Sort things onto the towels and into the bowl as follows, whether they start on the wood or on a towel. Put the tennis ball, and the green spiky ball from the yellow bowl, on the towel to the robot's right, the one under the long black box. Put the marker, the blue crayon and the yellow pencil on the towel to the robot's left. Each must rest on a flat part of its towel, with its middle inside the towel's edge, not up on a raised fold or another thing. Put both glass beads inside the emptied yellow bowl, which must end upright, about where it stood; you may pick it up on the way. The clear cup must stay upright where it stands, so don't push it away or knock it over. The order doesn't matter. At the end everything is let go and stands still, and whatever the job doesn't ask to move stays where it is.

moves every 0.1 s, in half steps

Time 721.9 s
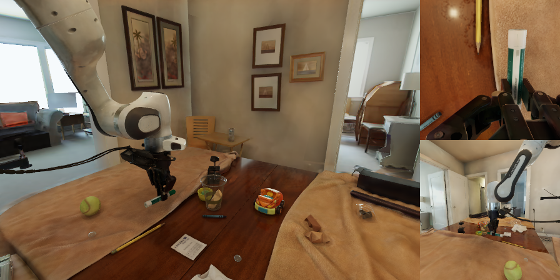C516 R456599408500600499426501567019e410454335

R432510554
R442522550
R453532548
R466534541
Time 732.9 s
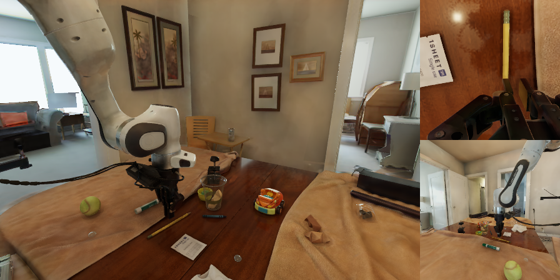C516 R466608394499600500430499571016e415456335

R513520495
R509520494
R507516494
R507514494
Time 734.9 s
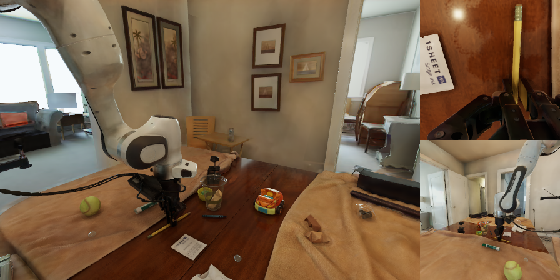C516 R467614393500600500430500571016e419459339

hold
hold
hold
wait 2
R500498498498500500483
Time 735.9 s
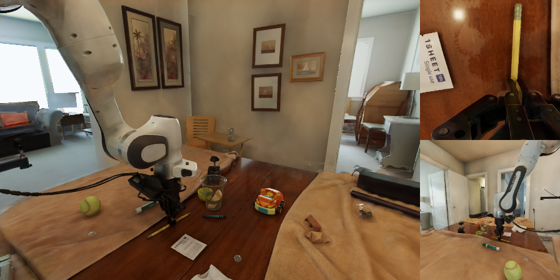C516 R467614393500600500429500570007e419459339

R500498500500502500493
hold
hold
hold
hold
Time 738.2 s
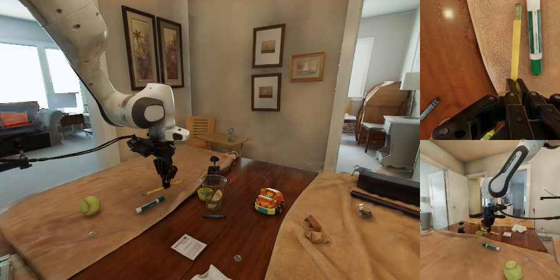C516 R459593417500600500437500577007e410455337

R480520584498504500493
R479524587498504500493
R477524596498506500493
R480524583
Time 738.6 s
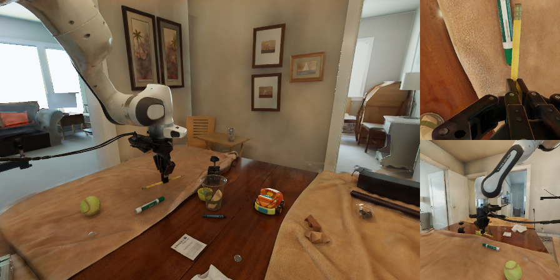C516 R456594428499600500439500579007e410459343

R481540580500504500493
R482552576500506500493
R484560573
R485558567500504500493
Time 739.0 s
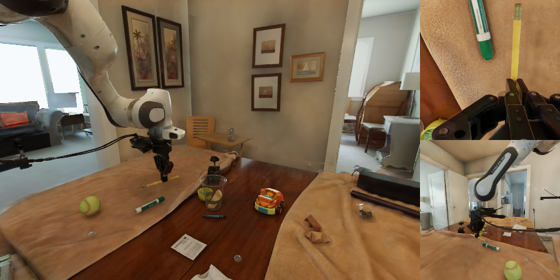C516 R453598437499600500441500581007e411464350

R489560552
R494556536500504500493
R498552525
R499546523
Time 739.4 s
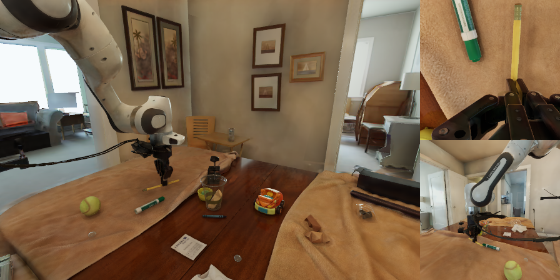C516 R452605440499600498443501582007e412468355

R499542521
R499538521
R497536521
R496534519
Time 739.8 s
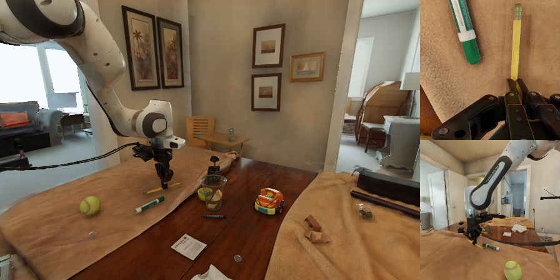C516 R452608441499600497443501582007e413470357

R496534519
R496528519
R496524519
R496518519
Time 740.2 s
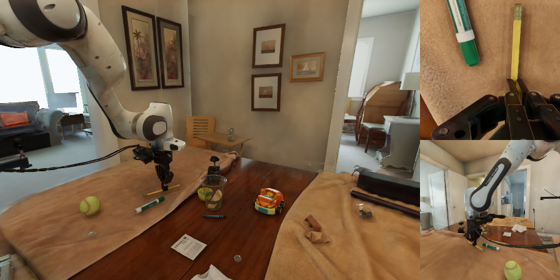C516 R452610441499600497443501582007e414471358

R496516519
R496516517
R496516517
R497516513
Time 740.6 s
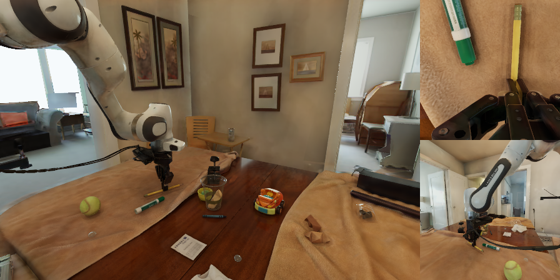C516 R452611442499600499443501582007e414472358

R498512509
R499506506
hold
R500496502
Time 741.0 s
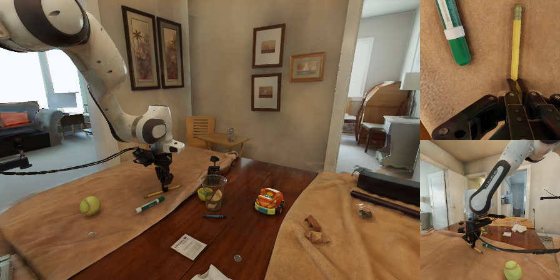C516 R452612443500600499442500582007e414473359

R500496500
R500496498
R499498496
R499498496
R499498496
R499498496
R499498496
R499498496
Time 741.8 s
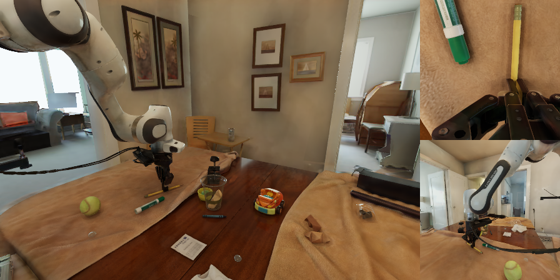C516 R452612444500600500443500582007e414473359

R499496496500500500518
R497496497500500500518
R499468496501502496518
R501440494502506491509
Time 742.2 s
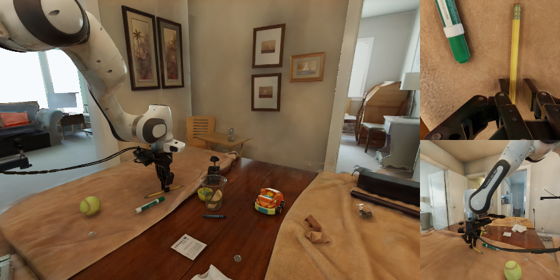C516 R452611444500600500443500582025e413472358

R513412475506516480500
R523394450509522469500
R534412425511522467500
R538438407511520469500
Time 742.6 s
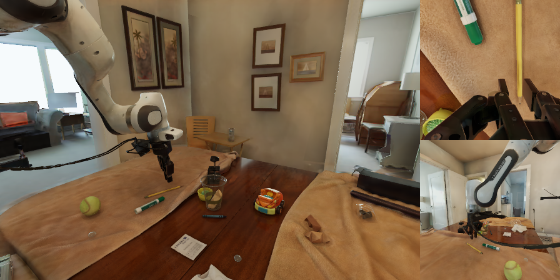C516 R458598441514599504453503588025e407465353

R540462397510520471500
R528480418508514480500
R525490422508512480500
R528492424508512480500
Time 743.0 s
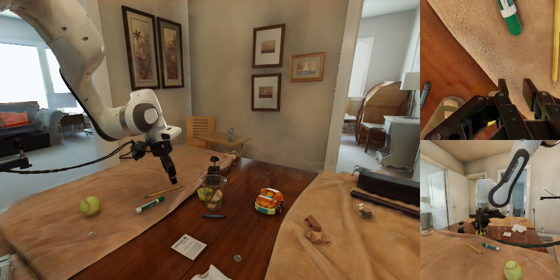C516 R465595429526596506462505592025e404459347

R536494416509512477500
R523494431508508482500
R523498431508510482500
R525500429510512481500
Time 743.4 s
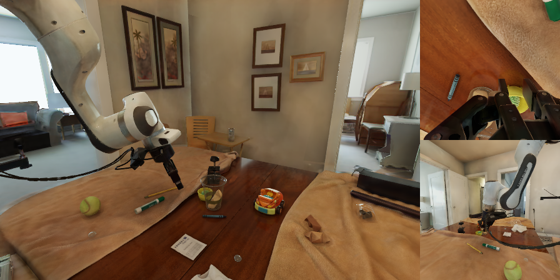C516 R473594418537593506470505595025e401457344

R532504423510514479500
R521506438509508484500
R527520447509510484500
R536534453510512479500
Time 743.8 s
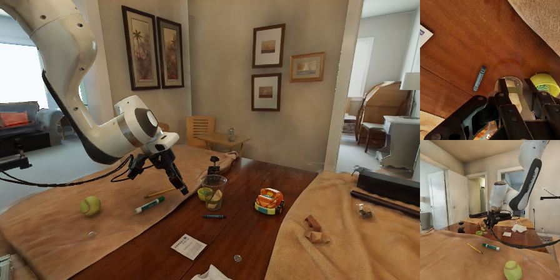C516 R479594408546588508478503598025e397457345

R547544452509514475500
R554562465506514474500
R555570479504512474500
R553572490502508475500
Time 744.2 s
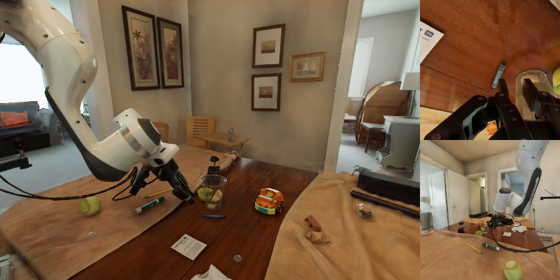C516 R486600402556583508488499599025e388467358

R551564497501506477500
R544552502499504480500
R536546504499502486500
R530540505498498492500
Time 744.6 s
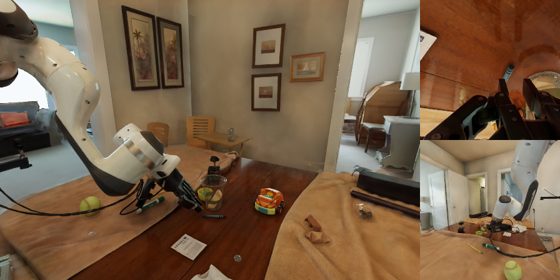C516 R491606402563577506492499600025e381481370

R524536505
R517530502
R516532500
R514534499
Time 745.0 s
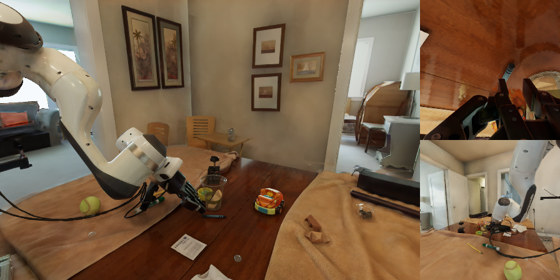C516 R494607402565576506491499600025e380486373

R512536497
R508536498
R504536499
R502534500
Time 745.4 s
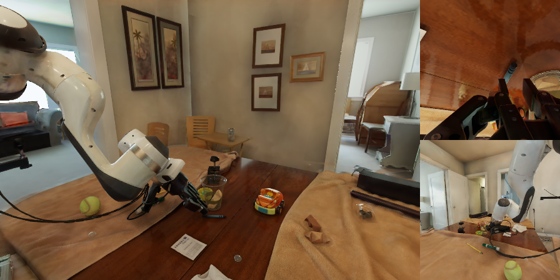C516 R496608402565576506491500600025e381488374

R502534500
R502532498
R500532498
R500530498
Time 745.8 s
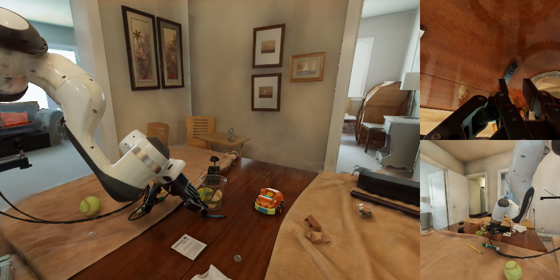C516 R496609402565575506491500600025e381488374

R498530498
R498530498
R497530497
R499526496
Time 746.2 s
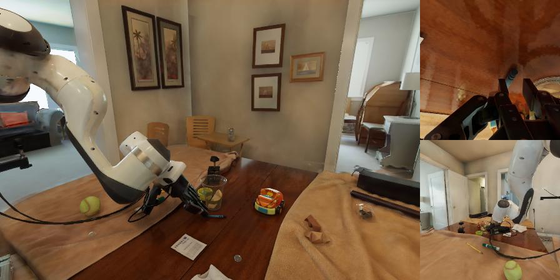C516 R496611402564576506491499600025e382489375

R502516498
R500506500
hold
R497498503
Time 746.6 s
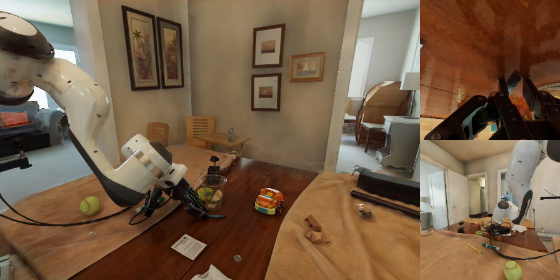C516 R496613402564577506491499600025e383491376

R496498501
hold
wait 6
R498498498500500500475
R498498498500502500475
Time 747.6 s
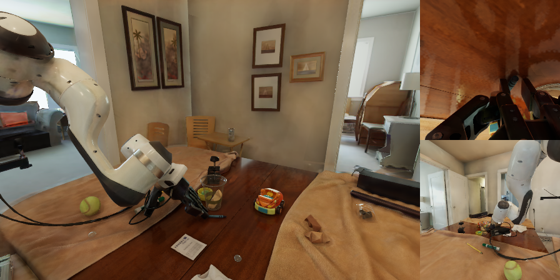C516 R496613402564577507490499600017e383491376

R499498496500502500478
R499498496500500500488
R499498496498500500493
R499498496498500500493
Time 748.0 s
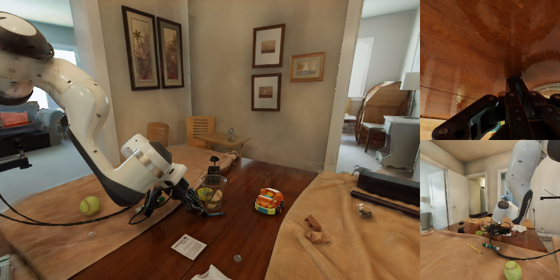C516 R496613402564577507491499600007e383491376

R499498496498500500493
R499498496
R499498496
hold
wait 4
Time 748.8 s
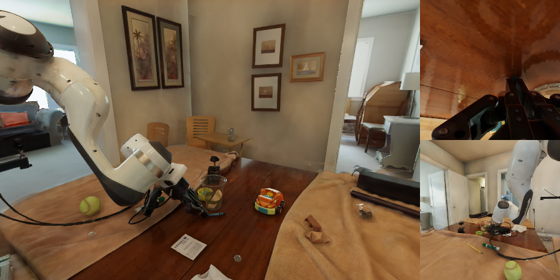C516 R496612402564577506491500600007e383490375

hold
hold
hold
hold
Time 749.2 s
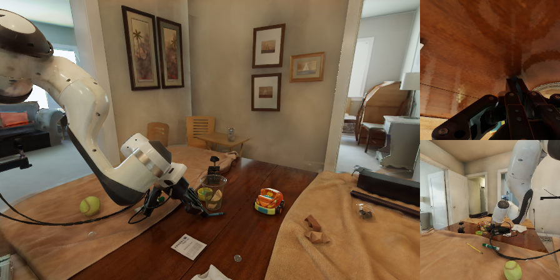C516 R496612402563577506491500600007e383489375

hold
R481480498
R462458496502502500493
R427430496502504500493
R398408492500506500493
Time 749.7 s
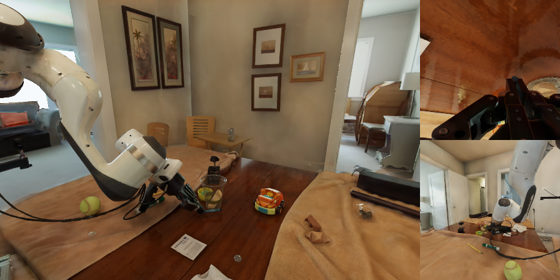C516 R491607402564576506491500600007e379484371

R385416491
R383432490501506504493
R390450486501506504493
R423466487503506503493
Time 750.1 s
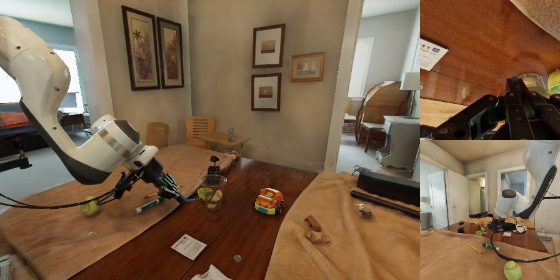C516 R474597402565576504493502600007e368471359

R428474492505506503493
R427476496504508501493
R418476500506510501493
R433478505508510500493
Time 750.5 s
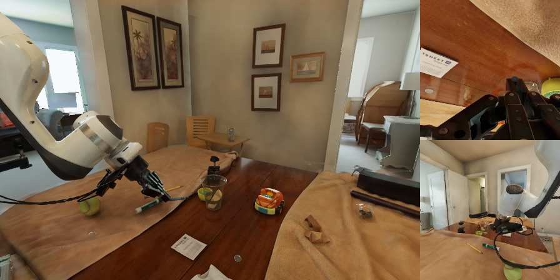C516 R463595400564577502493503600007e363465350

R429480512508510500493
R427480514508510500493
R419478521508512500493
R437480519508510500493
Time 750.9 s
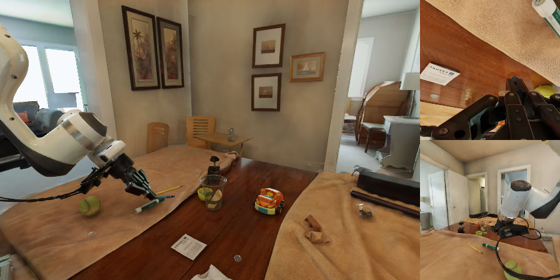C516 R451594401564577501494503600007e359462343

R438482533508510500493
R440484544508512500493
R433484558510514500493
R448484559510512500493
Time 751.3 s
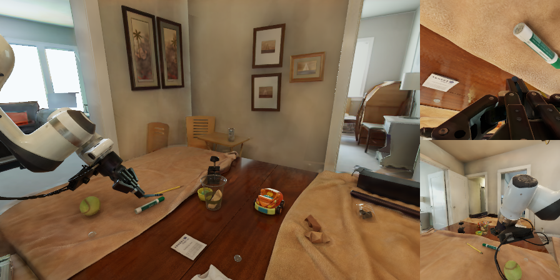C516 R441594405564577500496504600007e358460339

R455484574510510498493
R462488587510512498493
R463490601510512498493
R477490587508512498493
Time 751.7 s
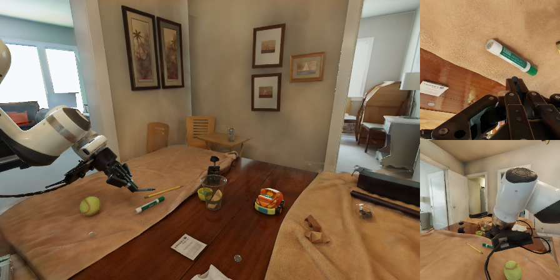C516 R433593414563577499499502600007e358460340

R488494593508510498493
R496498599505510497493
R499502611505508497493
R503504596505508495493
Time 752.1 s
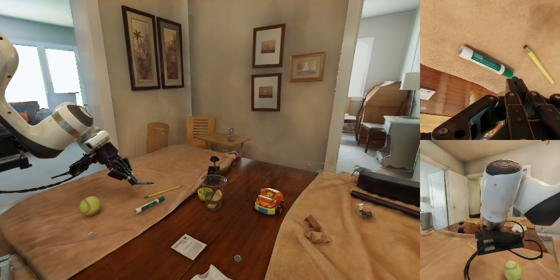C516 R429592425562578498502501600007e359462344

R506510597503506493493
R504518600503506493493
R503522612503508493493
R505522595503506493493
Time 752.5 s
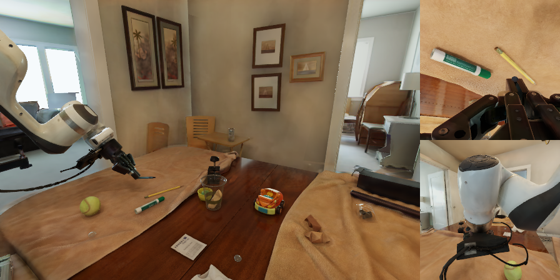C516 R428592437562578498503500600007e359467350

R511540592501506494493
R515556585501508496493
R517566582501508496493
R517566576501506496493
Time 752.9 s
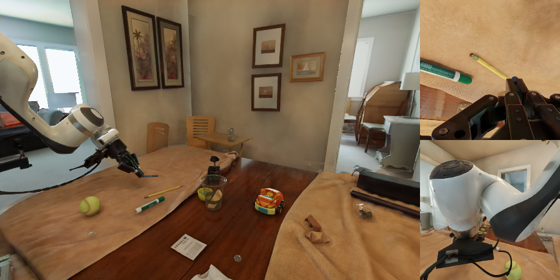C516 R429596446563578497506500600007e359474358

R519566557501506496493
R518564541501506496493
R517560529
R514556524
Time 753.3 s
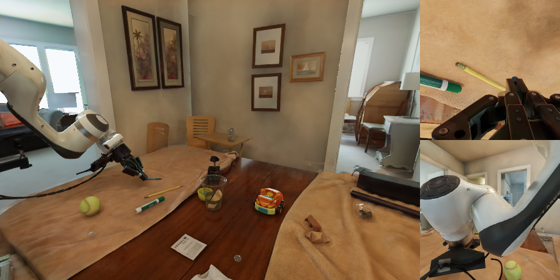C516 R431602450564577495507501600007e359480363

R511552522
R511548520
R509546521
R509546521
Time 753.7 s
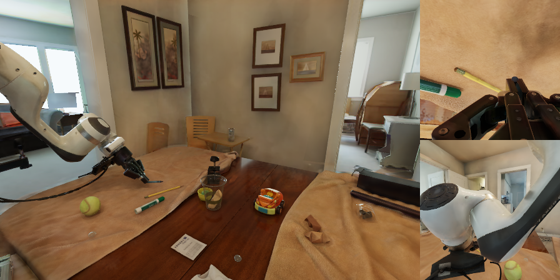C516 R432604449564576494507502600007e358483364

R509548523
R509544523
R507540523506502501493
R505536523506502501493
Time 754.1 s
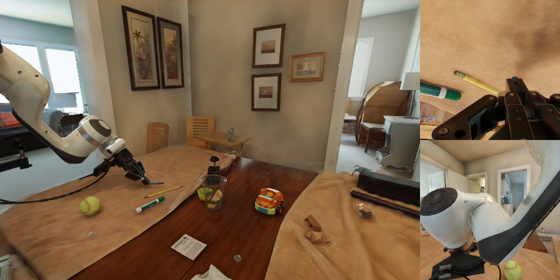C516 R433606449565576493507502600007e359484365

R503532524507502503493
R503532524507502503493
R503532522507502503493
R506530517
